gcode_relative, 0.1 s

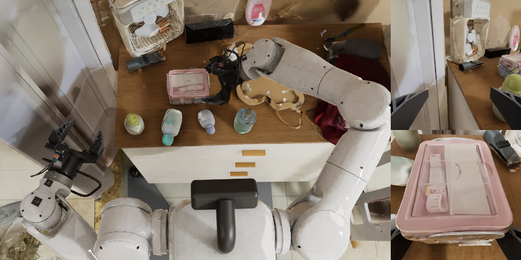R 453 10 30, -3 71 -71, 100 4 -1, 88. L 295 359 117, 93 -27 -26, -28 -96 2, 90. Camera -16 60 1083, 29 -1 -96, -2 -100 1

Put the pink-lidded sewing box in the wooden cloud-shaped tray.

T1 G91 G1 X-0.4 Y1.2 Z-0.7 A0.0 B-0.2 C0.5 S48.7
